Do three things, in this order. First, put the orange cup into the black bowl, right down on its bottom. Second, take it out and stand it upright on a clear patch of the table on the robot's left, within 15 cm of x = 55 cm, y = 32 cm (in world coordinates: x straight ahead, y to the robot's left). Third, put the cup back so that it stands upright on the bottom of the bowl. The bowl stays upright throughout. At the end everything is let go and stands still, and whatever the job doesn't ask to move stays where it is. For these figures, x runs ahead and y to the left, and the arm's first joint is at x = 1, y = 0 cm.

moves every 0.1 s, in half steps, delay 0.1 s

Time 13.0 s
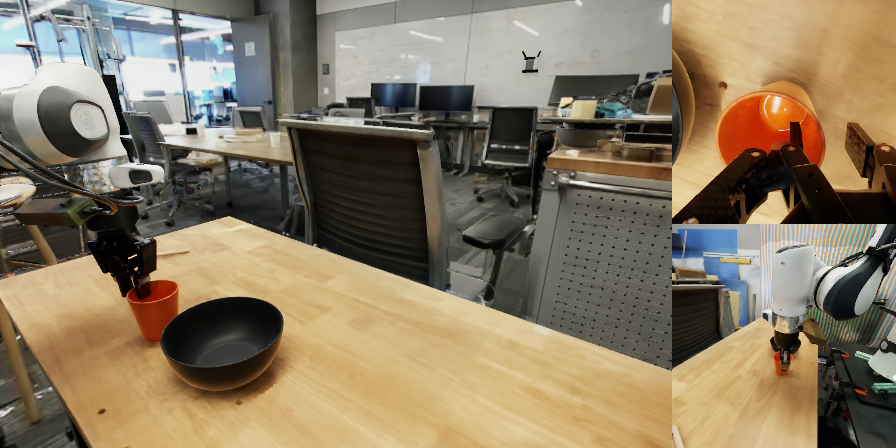C519 R417582390513599494410514541034e395434313

R506508504
R506508504
R505508502
R503506503
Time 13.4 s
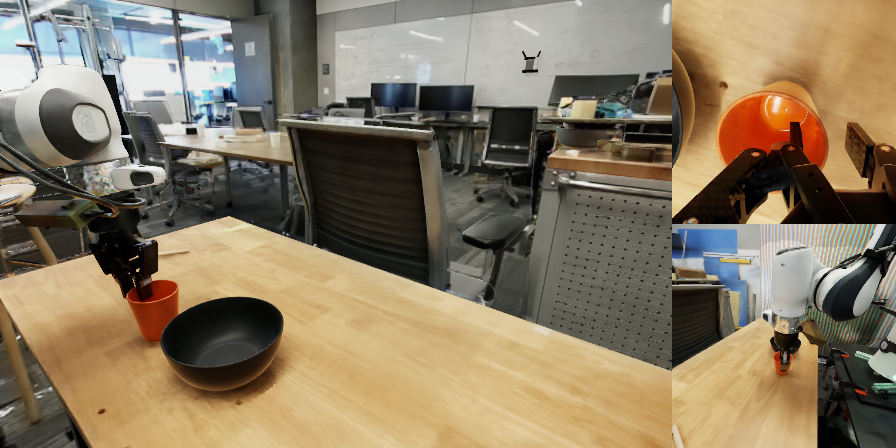C519 R418583390513599494410514542034e396434313

R502504504
hold
R500498504
hold
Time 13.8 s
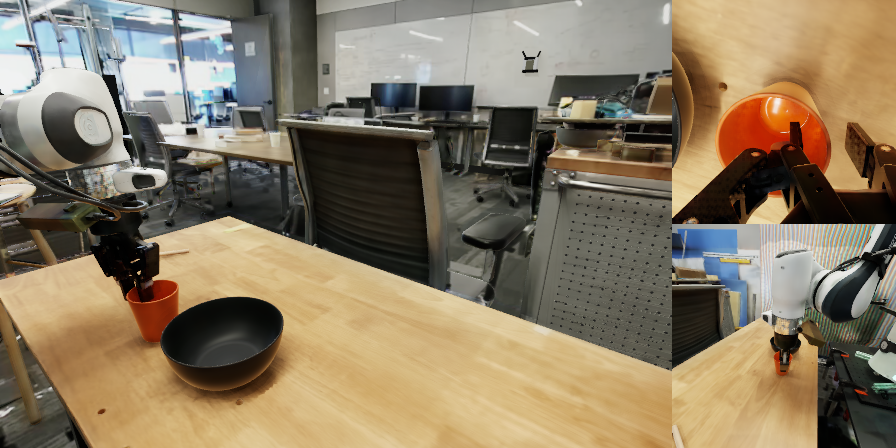C519 R418584390512599494410514542034e396435314

hold
hold
hold
hold
R501500497499500503466
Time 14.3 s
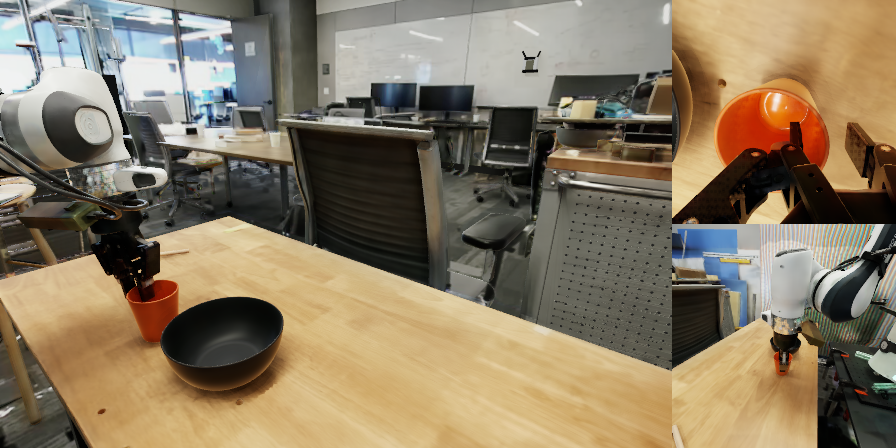C519 R418583391512599494410514542034e396435314

R501500497499500503466
R501500497499500503470
R499500498499500503479
R499500498499500503489
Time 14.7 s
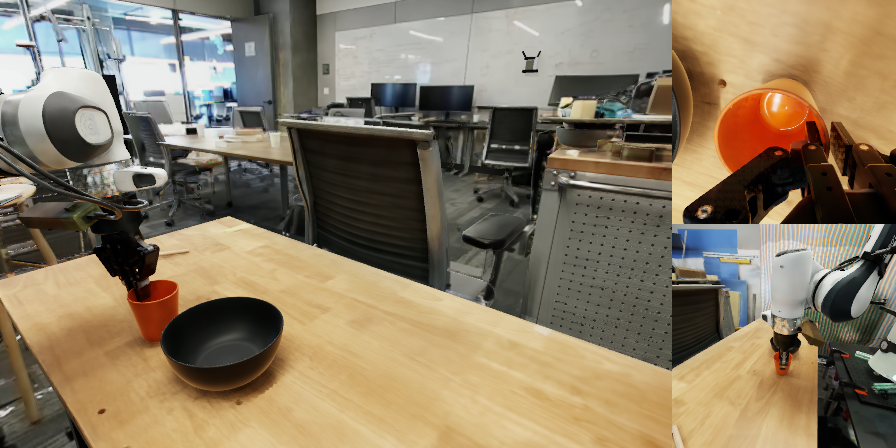C519 R418583391512599494410514542006e396435314

R499500498499500503494
R499500498498498501494
R499500498498498501494
hold
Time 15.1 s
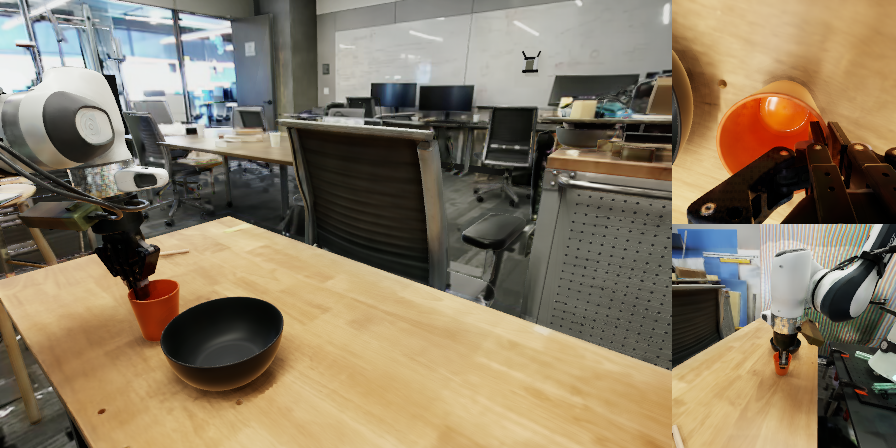C519 R419583390512599494410513542006e396435314

hold
hold
hold
R497462499
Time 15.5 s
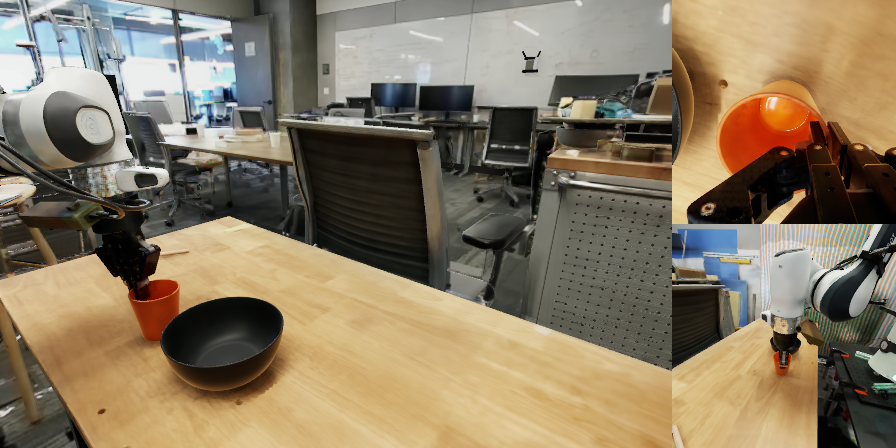C519 R419583390512599494410513541006e396434314

R497424499
R510384493
R523354487
R549356469504500494495
